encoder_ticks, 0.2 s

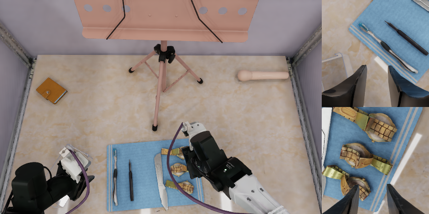R joints 32 90 60 -32 -2 11, 287 -110 99, 39 29 -88, 38 -91 -13, 38. L joints -4 52 41 -32 30 24, 250 215 175, 59 -55 -59, -68 -74 1, 28. Camera 148 -6 929, 38 0 -92, 0 -100 -1
2411,3070,2731,1685,2028,2176,38,1997,2644,2517,1688,2391,2325,28

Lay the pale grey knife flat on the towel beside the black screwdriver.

2311,2842,2581,1822,1892,1947,38,1997,2644,2517,1688,2391,2325,28
